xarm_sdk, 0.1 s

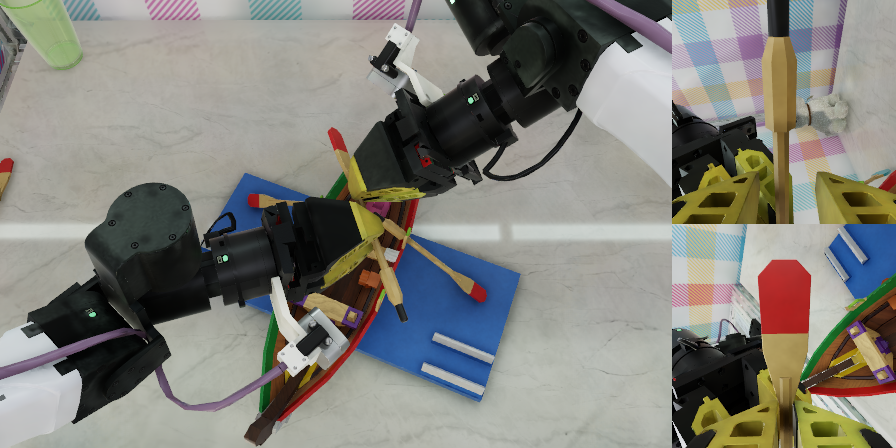R 279 -8 270, -20 76 -62, 27 -56 -78, 6. L 238 -10 259, 32 -94 -12, 6 15 -99, 28. Camera 12 2 714, 46 3 -89, 1 -100 -2
right.set_servo_cartesian([278.6, -8.4, 269.6, -128.2, -5.4, 18.9])
right.set_gripper_position(51)
left.set_servo_cartesian([237.9, -10.2, 258.8, -97.1, 6.2, -161.9])
left.set_gripper_position(256)

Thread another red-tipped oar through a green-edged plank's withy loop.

right.set_gripper_position(0)
left.set_servo_cartesian([241.6, -14.9, 260.6, -96.4, 6.1, -161.1])
left.set_gripper_position(260)
